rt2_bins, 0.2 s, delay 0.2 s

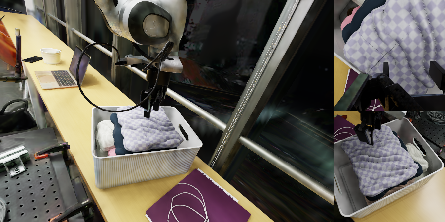R 599 -15 248, -1 -2 -100, 88 48 -2, 61. Camera 292 -411 548, 60 63 -49, 78 -58 21

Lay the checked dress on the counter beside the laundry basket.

0 129 128 117 129 128 128 26
